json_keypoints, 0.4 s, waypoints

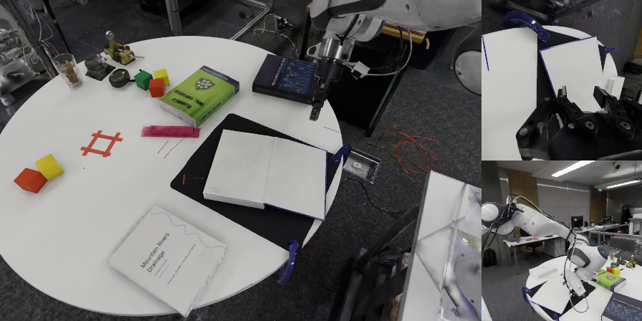R 538 -220 138, -8 62 -78, -7 78 62, 54. Camera 426 440 765, 29 -52 -80, -87 -49 0
{"arm": {"points": [547.5, -294.1, 232.1, 540.8, -248.6, 115.3, 535.5, -191.2, 161.2]}}

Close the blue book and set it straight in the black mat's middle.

{"arm": {"points": [584.3, -314.3, 195.4, 572.0, -257.5, 84.2, 568.5, -205.0, 135.7]}}
